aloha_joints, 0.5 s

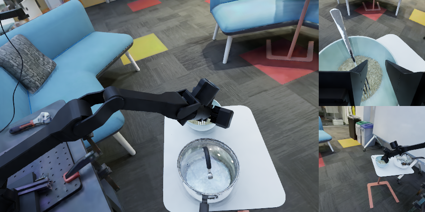R joints -6 168 130 -9 -16 -23, 668 -24 70, 68 21 -70, 36 -93 7, 34. Camera 322 -390 628, 27 66 -70, 84 -52 -18
[-0.109, 2.929, 2.269, -0.163, -0.285, -0.394, 0.40]

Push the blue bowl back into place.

[-0.094, 2.659, 2.000, -0.218, -0.231, -0.352, 0.72]
